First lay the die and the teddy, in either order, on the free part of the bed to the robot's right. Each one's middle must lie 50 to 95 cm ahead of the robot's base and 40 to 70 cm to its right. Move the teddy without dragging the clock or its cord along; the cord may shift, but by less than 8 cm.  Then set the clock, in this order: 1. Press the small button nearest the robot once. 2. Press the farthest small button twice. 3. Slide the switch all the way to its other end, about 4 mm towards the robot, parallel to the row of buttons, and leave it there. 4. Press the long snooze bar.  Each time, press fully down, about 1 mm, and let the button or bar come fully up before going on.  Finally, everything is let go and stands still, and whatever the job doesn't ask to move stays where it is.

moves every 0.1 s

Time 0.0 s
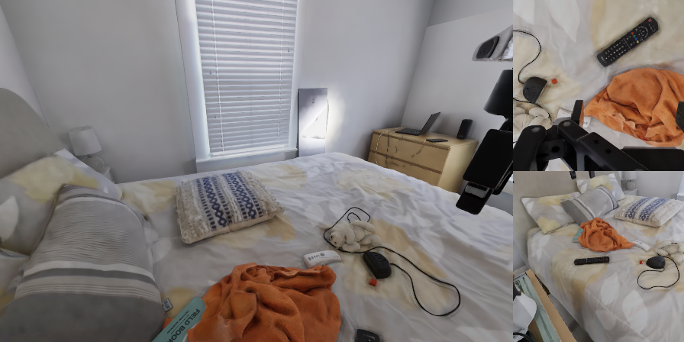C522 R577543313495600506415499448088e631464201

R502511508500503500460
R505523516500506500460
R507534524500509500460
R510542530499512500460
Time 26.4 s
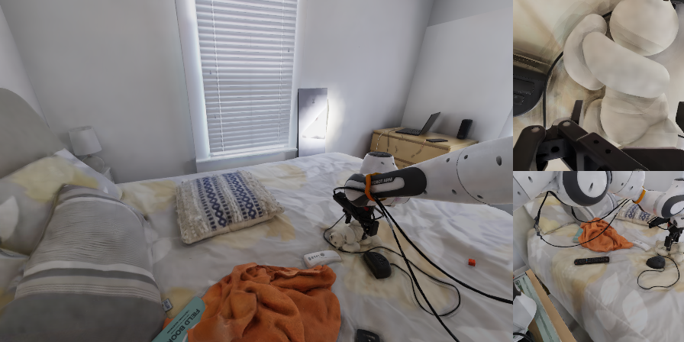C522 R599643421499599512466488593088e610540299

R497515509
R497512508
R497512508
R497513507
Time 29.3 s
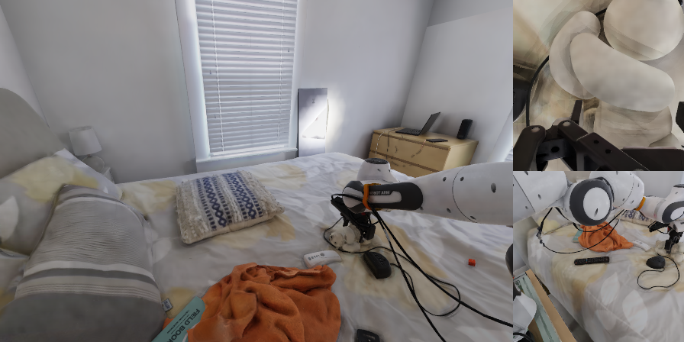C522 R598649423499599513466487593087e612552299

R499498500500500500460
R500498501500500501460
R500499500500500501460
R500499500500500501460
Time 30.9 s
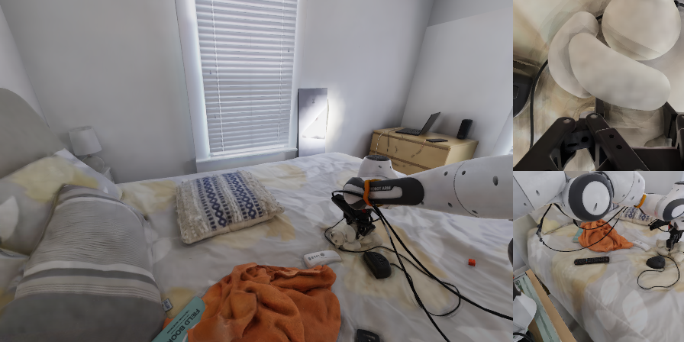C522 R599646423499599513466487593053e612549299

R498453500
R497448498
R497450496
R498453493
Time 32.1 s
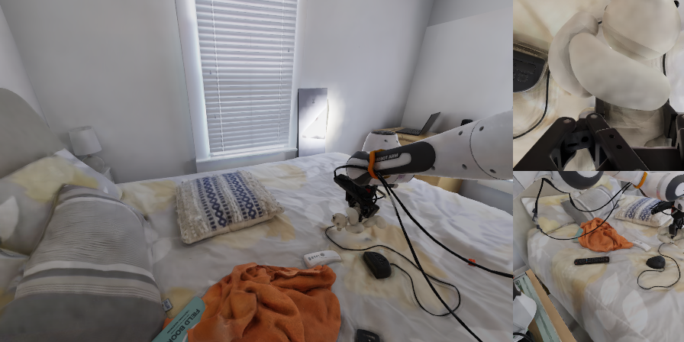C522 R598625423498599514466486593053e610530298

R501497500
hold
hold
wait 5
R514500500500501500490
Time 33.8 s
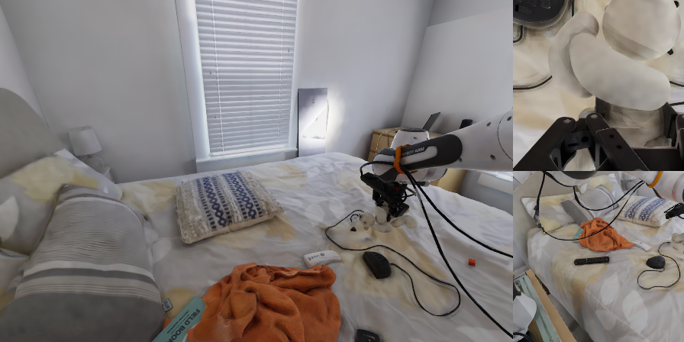C522 R624624421502599512474489596053e618525298

R531498501503505502490
R533498502504506502490
R539498502504507502490
R532499503504506502490
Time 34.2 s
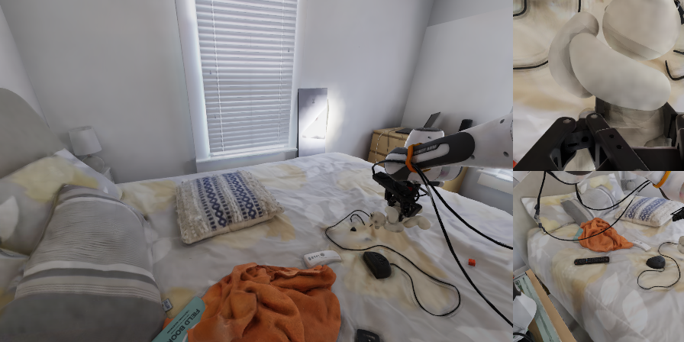C522 R637623420503599513480488597052e622523298

R534499503503506502490
R536498503504506502490
R540498504504507502490
R531499504504506502490
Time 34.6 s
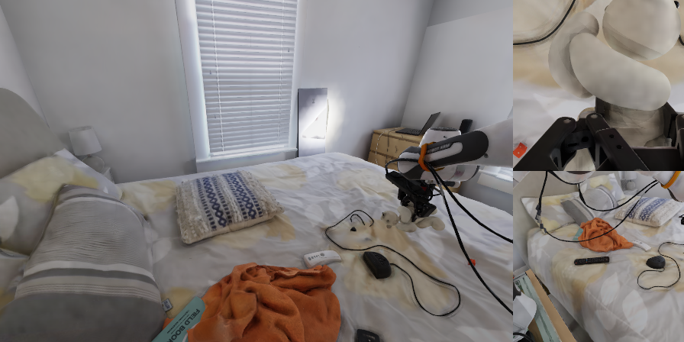C522 R648623419504599513487488598052e626522298

R533499504504506501490
R535499505504505501490
R540499506504506501490
R532499507504505501490
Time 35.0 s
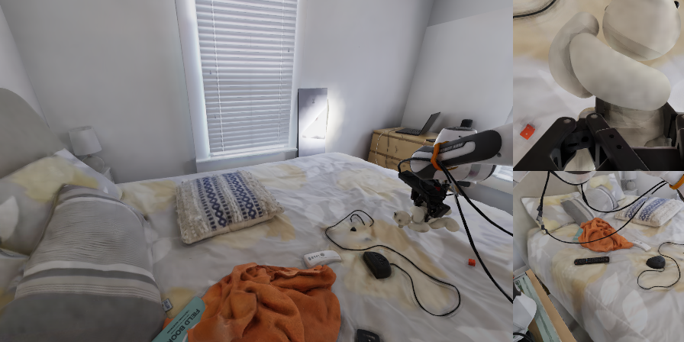C522 R660622418505599513492488599052e630522298

R534503508504505501490
R535507509504504501490
R540511510504504501490
R532512511504503501490
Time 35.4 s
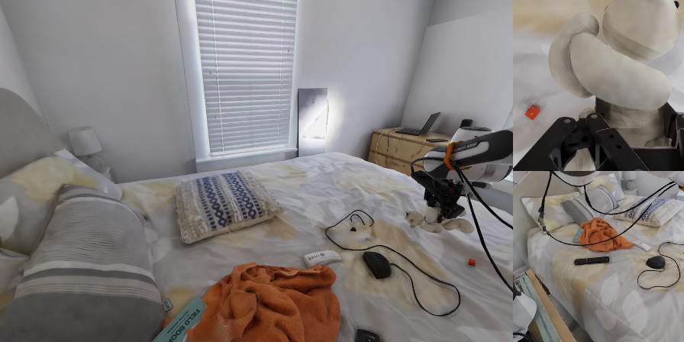C522 R671623416506599513497487599052e634524297

R530522512504502501490
R528531513504501501490
R527536513504501501490
R520530514504500501490
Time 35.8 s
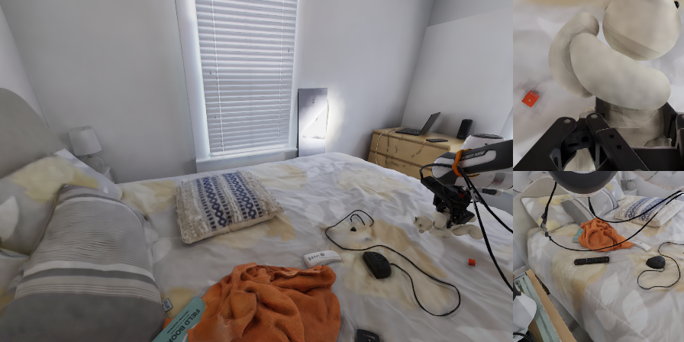C522 R679628415506599513499487599052e638528298

R515530515504500501490
R510528516504499501490
R506526516504499502490
R505525514504499502490
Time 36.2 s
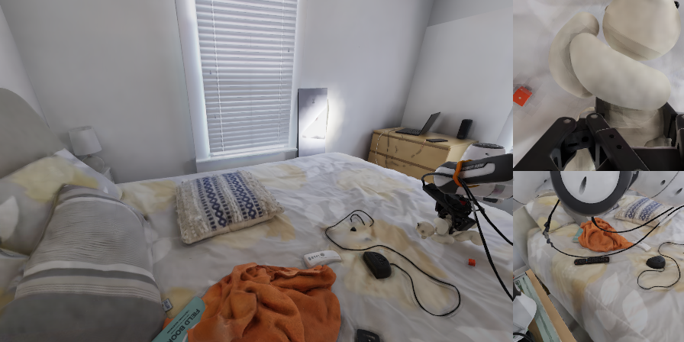C522 R684636416507599513499487599052e641537298

R504523512504500502490
R502519511504500502490
R501516511504500502490
R500513512504500503490
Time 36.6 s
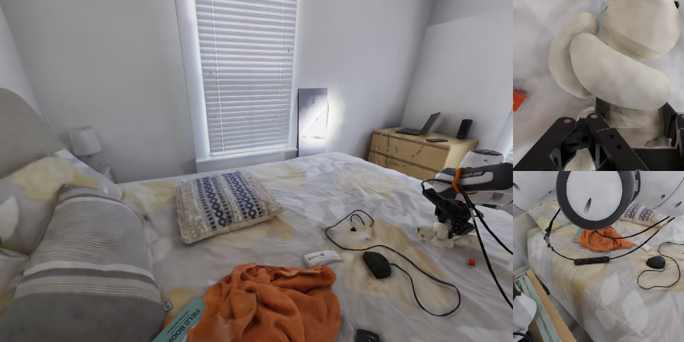C522 R685641416507599513499487599052e643542298

R500513512504500503490
R500514510503500503490
R500514509503500502490
R499512509503500502490
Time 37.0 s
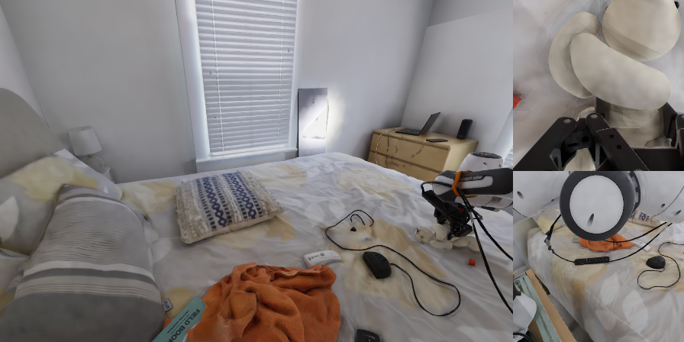C522 R686643417507599514499486599052e644546298

R499509508503500502490
R499506508503501502490
R499505507503501502490
R499504507503501502490
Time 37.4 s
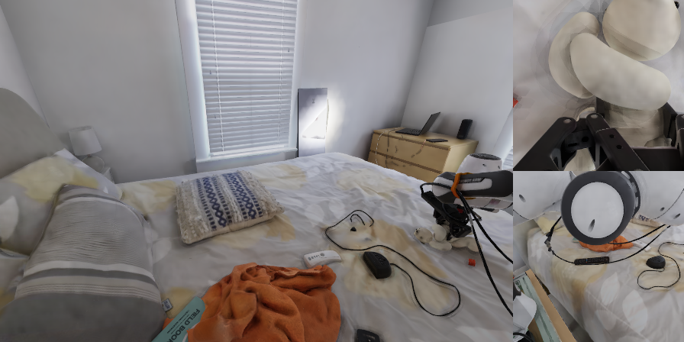C522 R686644417507599514498486599052e644548298

R499504506503501503490
R499503507503501502490
R499501507
R498501505
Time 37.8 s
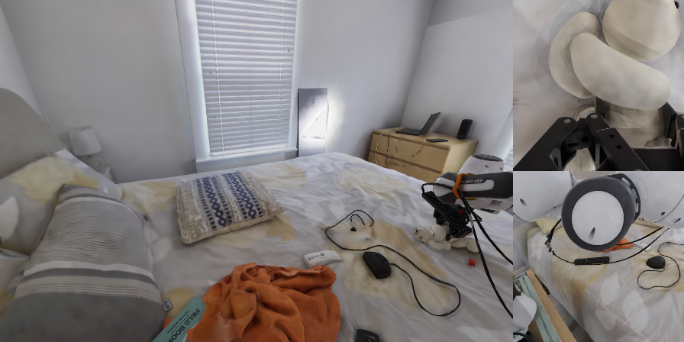C522 R686645418506599516499484599052e645549298

R498501504
R498501502e501506499
R498501501
hold
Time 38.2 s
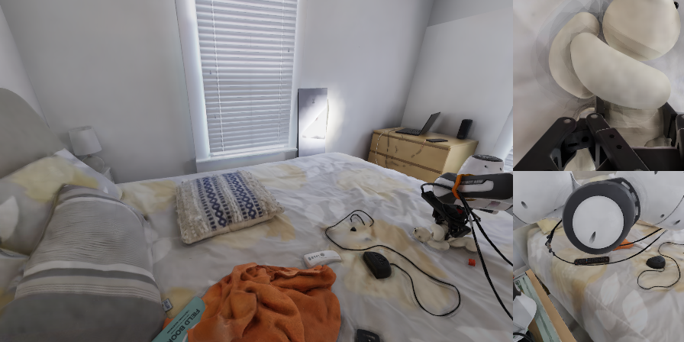C522 R686645419505598517499483599052e645551297

Re501502500
R499501500500500500536e501502500
R500501500500500500536e501502500
R500501499500500500536
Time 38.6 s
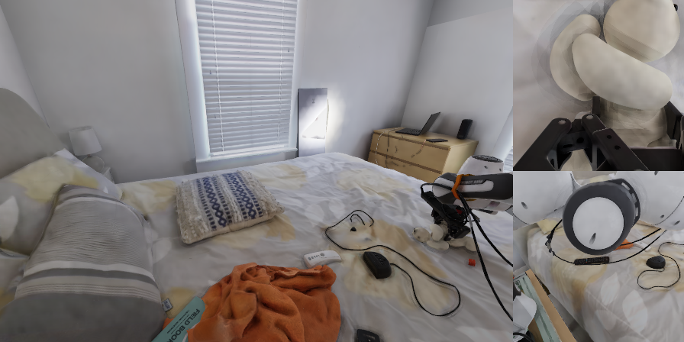C522 R685645419504599517499483599063e645551297

R502499500500500499529
R504497500500500499521e501501500
R504496501500500499512
R504496501
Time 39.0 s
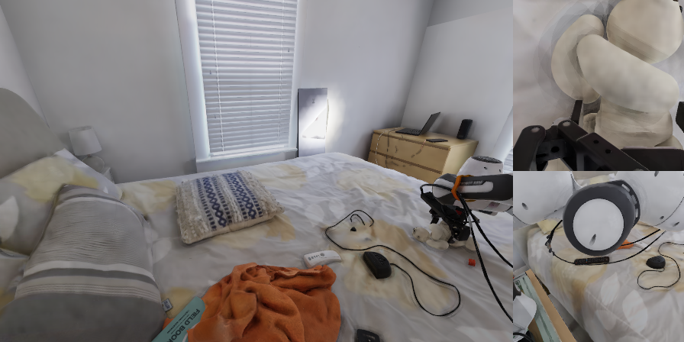C522 R685646419504599517500483599088e645551297

R503496500
R502498500
hold
hold
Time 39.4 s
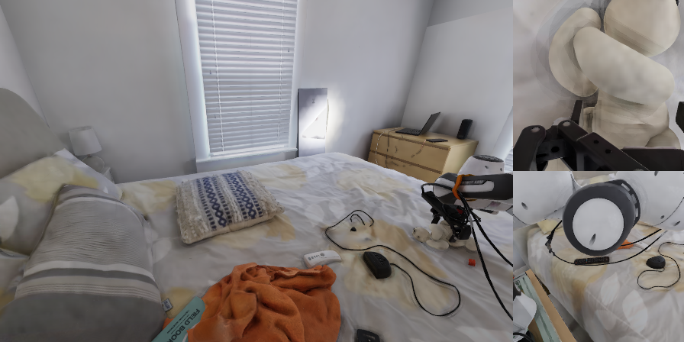C522 R686645419505598517499483599088e645551297

R498501499
R498501498
R498501498
R497489497
R497478495
R496459491
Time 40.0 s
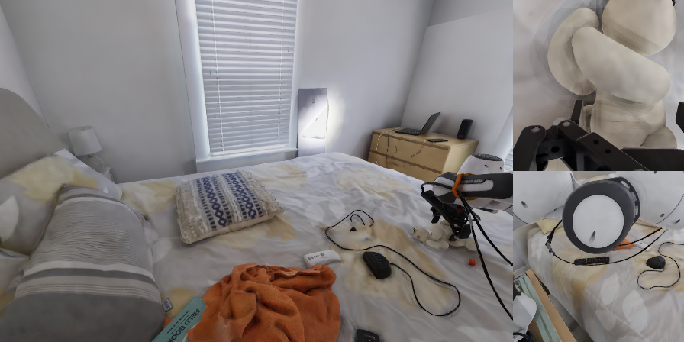C522 R686643419506598517499483599088e644549297

R495442487
R485433480498494499500
R475431473498489498500
R462449468497483496500
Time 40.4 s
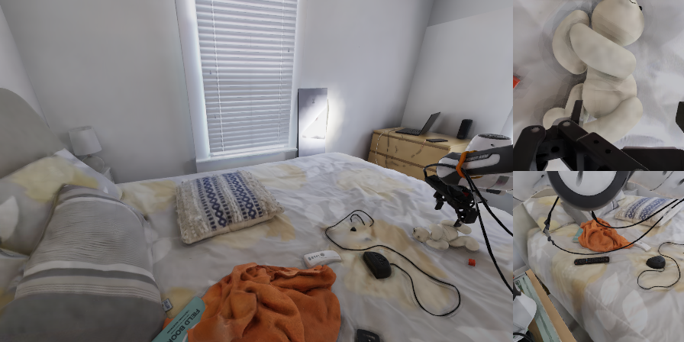C522 R683625419507598518495482598088e641532298

R453467463496479495500
R459485464496482495500
R460495465496480494500
R461499466496478493500
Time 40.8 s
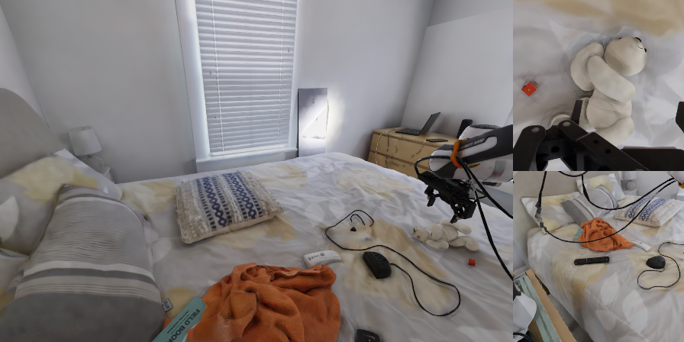C522 R671620414508598516477486596088e633517295

R460498468497475492500
R457496470497473492500
R456494471497472492500
R456493472498472492500
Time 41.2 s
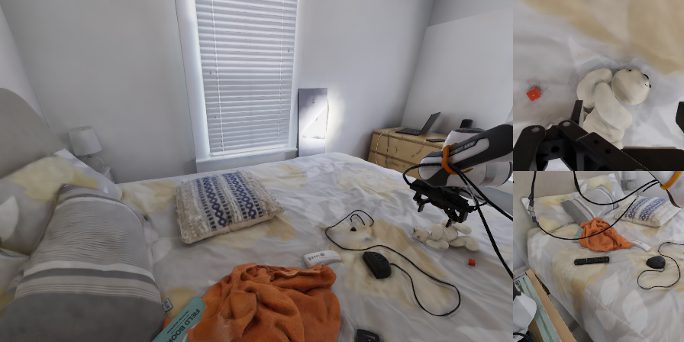C522 R660621409512598514455493589088e626510293

R457493473498472492500
R457493473498472493500
R457493474498471493500
R457493474498471493500
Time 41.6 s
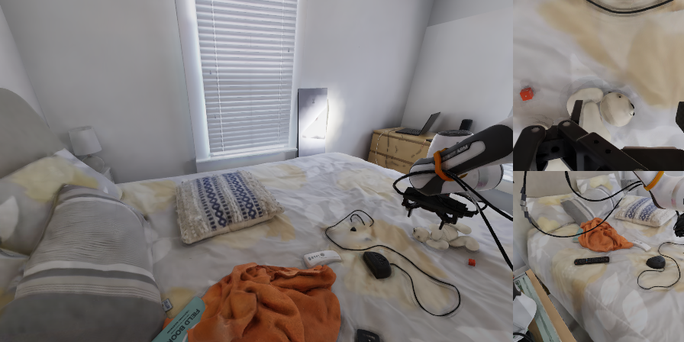C522 R649621404516598515434500575088e621504290

R457492475498471493500
R457492475498471493500
R456492475498471493500
R455493475498471493500
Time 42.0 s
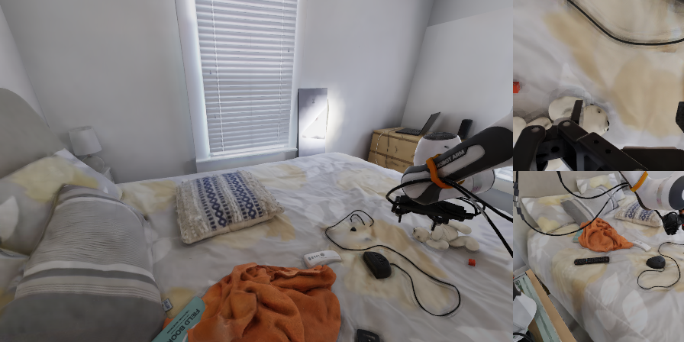C522 R640621401519597515420506559088e617500288

R453493475498470493500
R452493474499470493500
R450496474499471494500
R449498473498472494500
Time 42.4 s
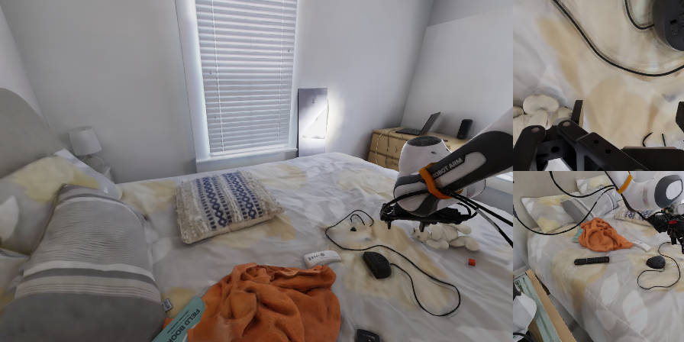C522 R626621396523596518407515534088e611497285

R460498477499477496500
R465503480499480497500
R471505483500483498500
R474507485500484498500
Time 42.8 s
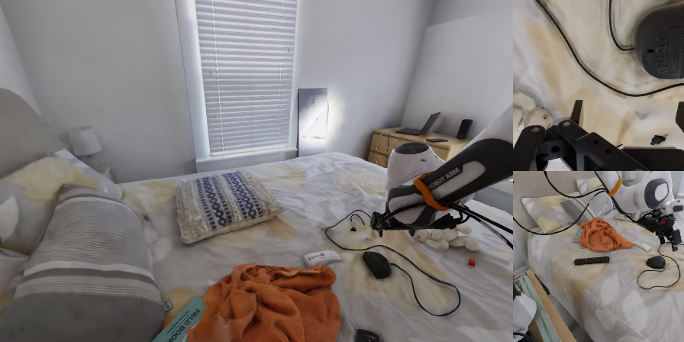C522 R617624392524595519404520520088e608495283

R475507486500486498500
R478505489501488499500
R481506491501490499500
R484506493501491500500
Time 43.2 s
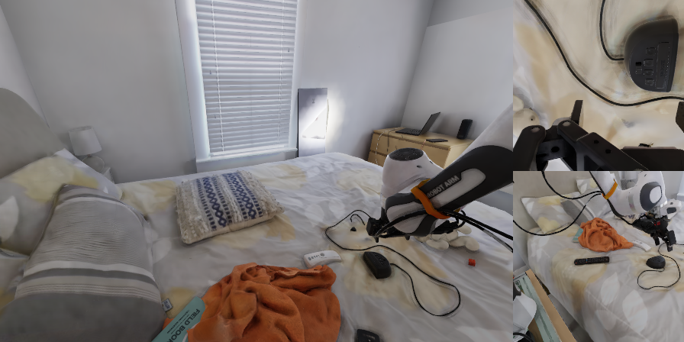C522 R613626389524595520403522514088e606495282

R486507494501492500500
R486508495502493500500
R486508495502493500500
R485508495502493500500
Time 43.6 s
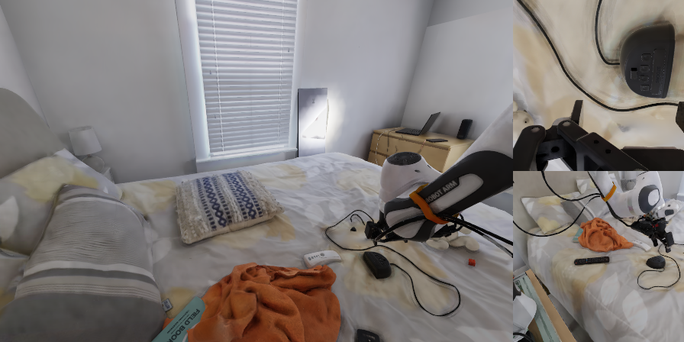C522 R612628389524595520403522512088e605496283

R487506496501494500500
R489503497502494500500
R490501498502495500500
R490499498502495500500
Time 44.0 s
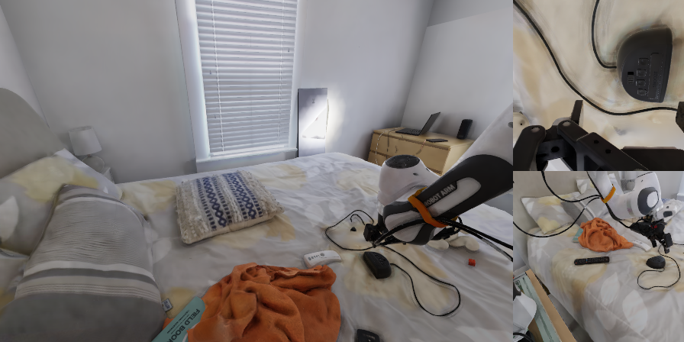C522 R611630388524595520403522510088e605497283

R491499498502495500500
R491499498502495500500
R492499497501496501500
R494499496
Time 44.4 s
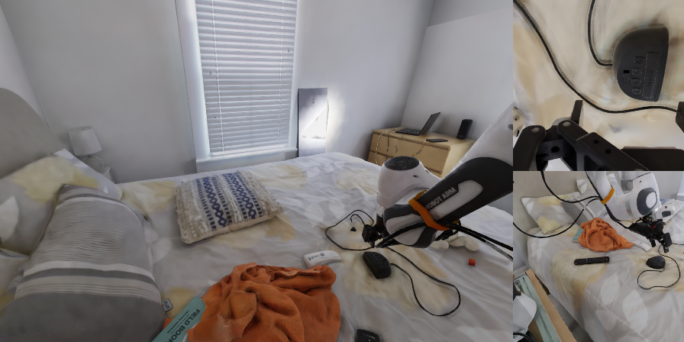C522 R609630388523595522403522507088e604497283

R497498496
R499497497
R500496498
R500496499
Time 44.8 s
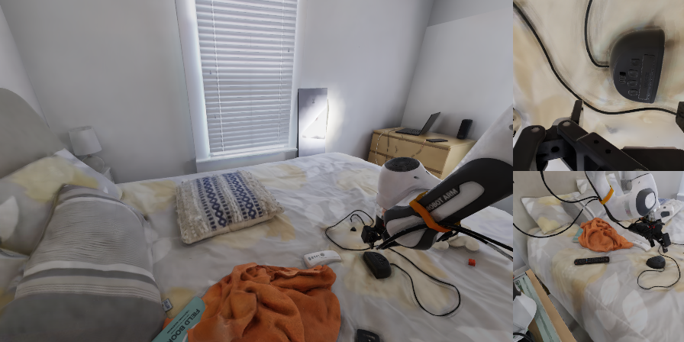C522 R608630388523595523403522506088e604497283

R501497499
R501499499
hold
hold
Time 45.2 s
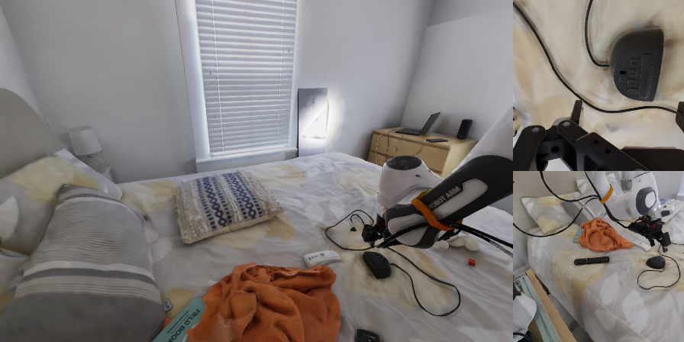C522 R608629388522595523403521507088e605496283

hold
hold
hold
R501507499501500500460
R501514498503500501460
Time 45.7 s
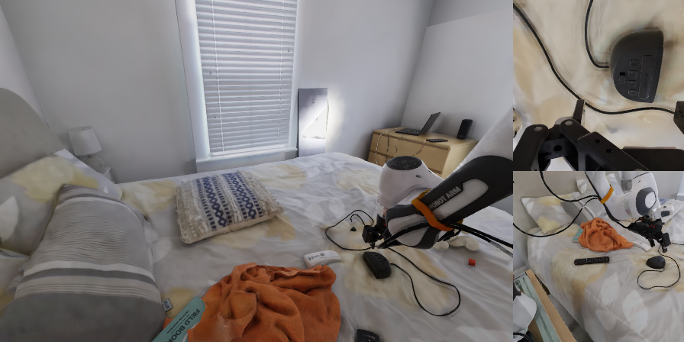C522 R608630387522595523402521506081e605496283

R501521498504500501460
R502524499504500501460
R503522502504501501460
R503520504503502500460
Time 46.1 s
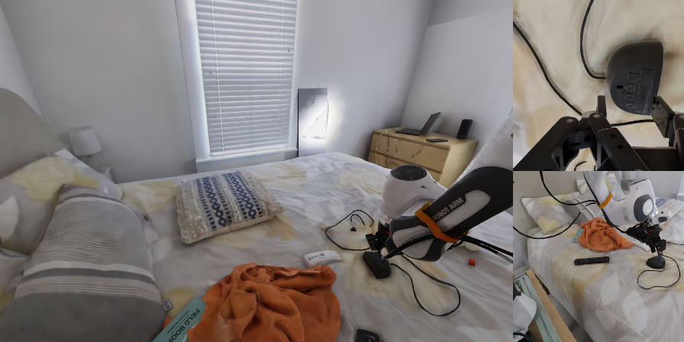C522 R608635385520595524402520505044e605497284

R502517505503502500460
R502515506503502500460
R501513507503502500469
R502513507503502500478
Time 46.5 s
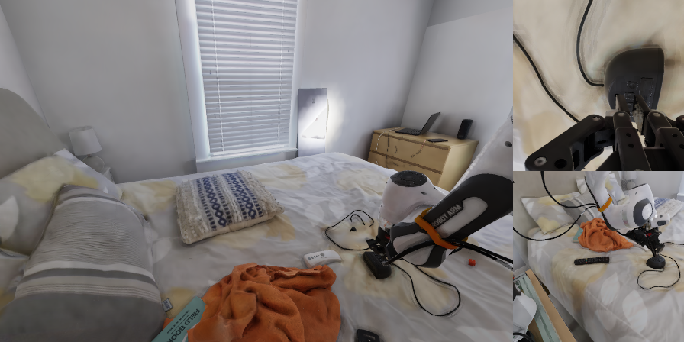C522 R608638384520595525402519505008e604499285

R502512507503502500487
R502512508503502500500
R502511508502502499500
R502511508502502499500
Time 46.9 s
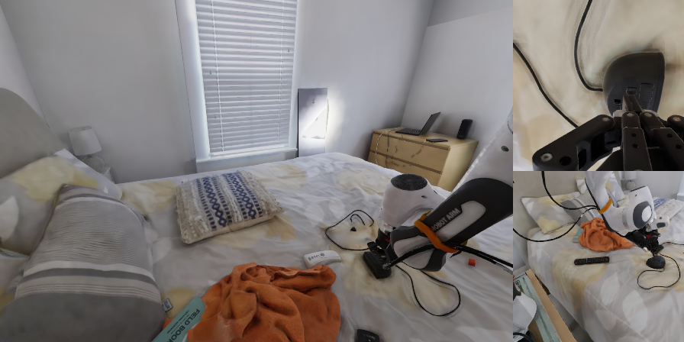C522 R608640384520595525402519505000e604500285

R502509509503502499500
R501507510503502499500
R501506510503502499500
R501505510503502499500
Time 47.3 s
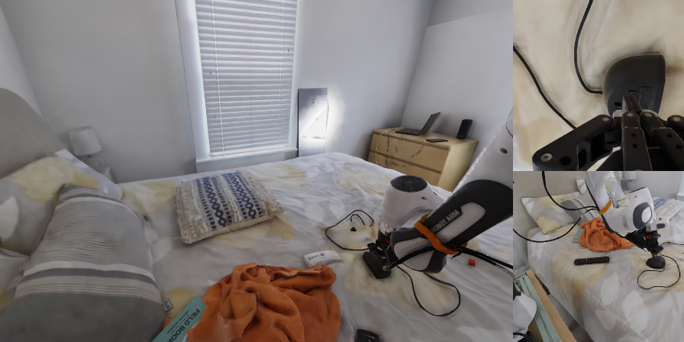C522 R608641384520595525402519505000e604501286

R501505510503502500500
R501505509
R500505507
R499503504
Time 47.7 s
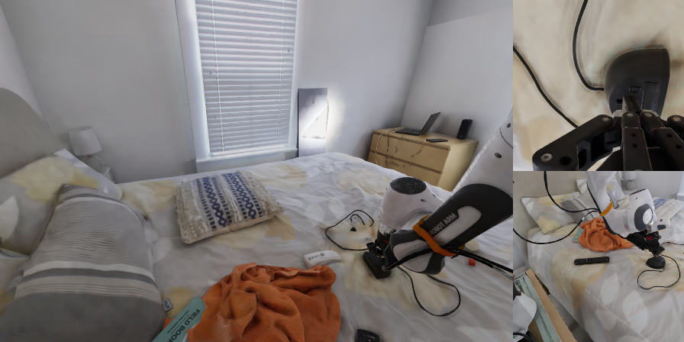C522 R609642386520594526402519507000e604502287

R499501502
hold
R500498499
R501498499
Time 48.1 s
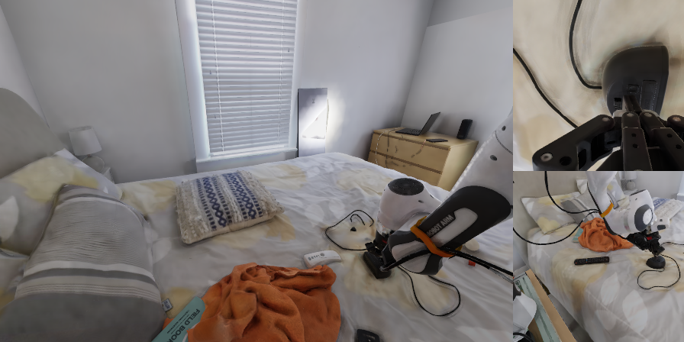C522 R608643387520594527402519507000e603503287

R501498498
R501498498
R500499498
R500499498
R500499498
R500499498
R500501497
R500504496
R500507495
R500508494
R500509494
R499508496
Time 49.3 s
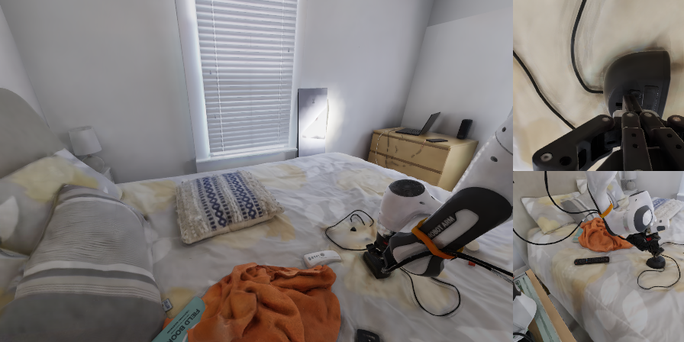C522 R609643386520594527402519507000e603503287

R499507497
R499506498
R499506498
R499506498
R499506498
R499506498
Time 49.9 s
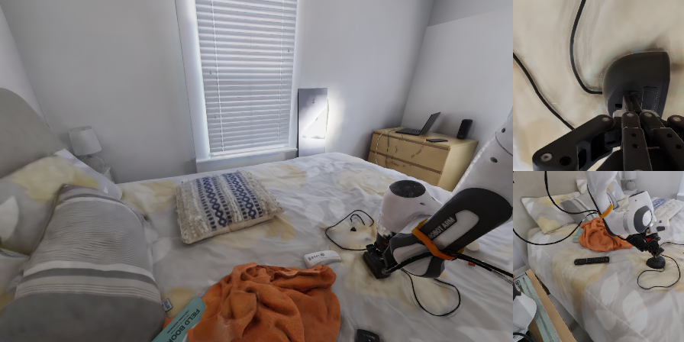C522 R609644385520594527402519507000e603504287

R500506498
R500506498
R500505498
R500505498
R500505498
R500505498
R500499499
R500494500
R500489500
R500484500
R500481501
R500479502
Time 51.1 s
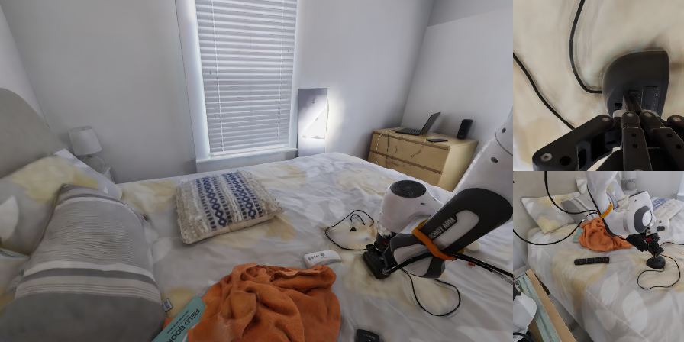C522 R608643386520594527402519507000e603503287

R501480506
R501481510
R502483518
R502485523
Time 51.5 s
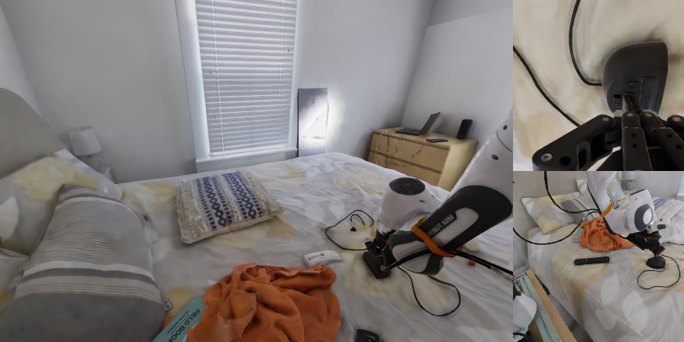C522 R608641388520594528402519507000e603503287

R502488523
R502492523
R503495522
R502496520
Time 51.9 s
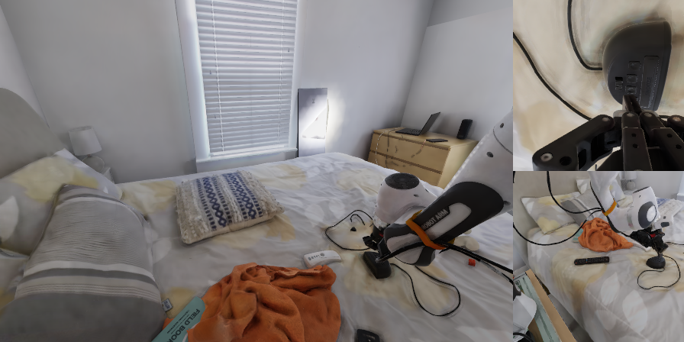C522 R608641392521594528402519508000e604505288

R502496519
R502495515
R501495514
R501496513
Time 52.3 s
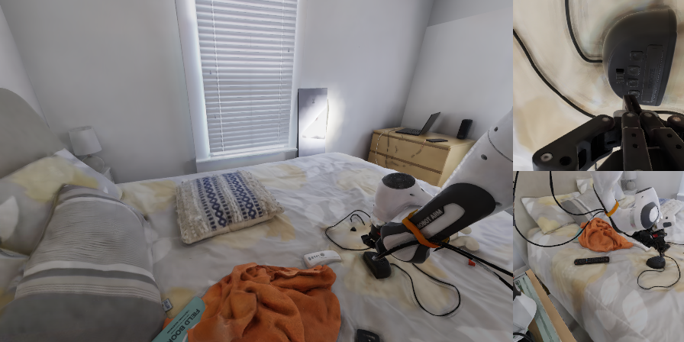C522 R609642395521594529402519508000e604507289

R501497511
R501498510
R501497508
R501495507
